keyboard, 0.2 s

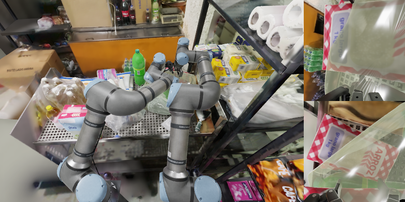R 197 798 964, -3 100 7, 22 8 -97, 70. L 56 801 951, 5 89 46, 29 43 -86, 0. Camera 940, -1 76 65, 100 2 0

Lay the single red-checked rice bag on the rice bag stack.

R> d10 w3 e2 L> d10 w7 e2
